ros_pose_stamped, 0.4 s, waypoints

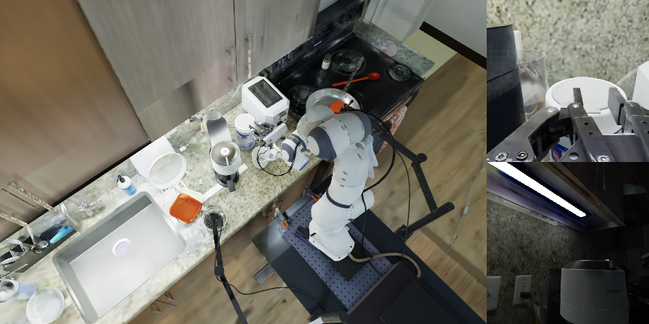R 599 -54 228, 99 9 -7, 9 -100 -1, 32. Camera -83 552 1556, 37 -29 -89, -63 -77 -1
pose: {position: {x: 0.5989, y: -0.0536, z: 0.2282}, orientation: {x: -0.732, y: -0.029, z: -0.680, w: 0.031}}
gripper: {position: 0.0317}

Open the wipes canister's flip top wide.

pose: {position: {x: 0.6060, y: -0.0499, z: 0.2131}, orientation: {x: -0.727, y: -0.031, z: -0.686, w: 0.032}}
gripper: {position: 0.0315}
